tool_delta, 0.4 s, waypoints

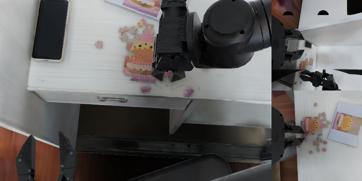R 75 767 235, 1 100 0, 100 -1 -9, 18. L -171 655 69, -14 26 95, 99 2 14, 50. Camera 797, 0 97 25, 100 0 0

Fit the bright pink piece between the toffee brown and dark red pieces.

R501513504500500500497 L500500500
